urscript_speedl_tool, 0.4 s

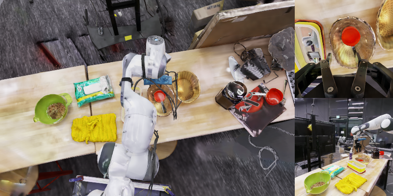R 43 1030 392, 3 98 -22, 100 -3 -1, 53. Camera 1216, 0 96 29, 100 0 0

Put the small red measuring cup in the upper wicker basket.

halt
